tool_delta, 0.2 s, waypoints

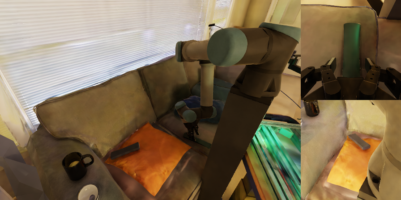R 344 861 816, 47 85 -22, -56 11 -82, 58. Camera 907, 0 55 84, 100 0 0

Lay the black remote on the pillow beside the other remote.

R502499487500500499511
